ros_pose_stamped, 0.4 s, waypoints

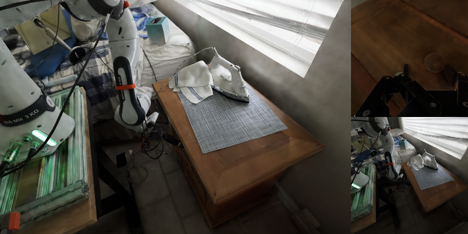R 412 -58 107, 65 -54 -53, 3 72 -69, 65. Camera 280 -503 815, 18 65 -74, 91 -39 -12
pose: {position: {x: 0.4122, y: -0.0580, z: 0.1072}, orientation: {x: -0.118, y: 0.868, z: -0.353, w: 0.328}}
gripper: {position: 0.0654}

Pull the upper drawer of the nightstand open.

pose: {position: {x: 0.4044, y: -0.0569, z: 0.0888}, orientation: {x: -0.125, y: 0.872, z: -0.354, w: 0.314}}
gripper: {position: 0.0646}
